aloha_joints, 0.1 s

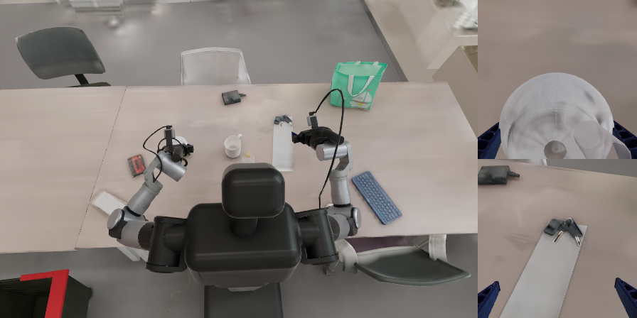R joints -22 -39 -11 -105 -46 68 -96, 537 -327 228, 80 20 -57, 24 -97 0, 103. L joints -23 48 -13 -124 22 80 44, 488 274 206, 75 5 -66, 9 -100 2, 94. Camera -167 24 1309, 46 -3 -89, -5 -100 1
[-0.395, 0.837, -0.229, -2.156, 0.375, 1.393, 0.770, 0.91, -0.389, -0.679, -0.198, -1.839, -0.810, 1.181, -1.669, 1.00]

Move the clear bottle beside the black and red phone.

[-0.436, 0.872, -0.182, -2.091, 0.488, 1.438, 0.800, 0.52, -0.389, -0.679, -0.198, -1.839, -0.810, 1.181, -1.669, 1.00]
